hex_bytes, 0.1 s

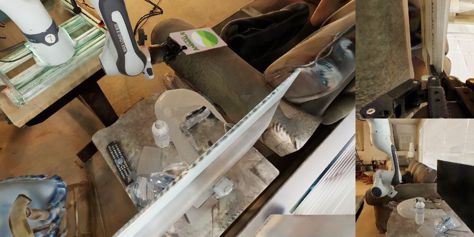R 25 605 643, 86 20 46, 15 -98 14, 5. Camera 814, 0 89 45, 100 0 0

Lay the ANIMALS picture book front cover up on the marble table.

8027FA800800800800FFF
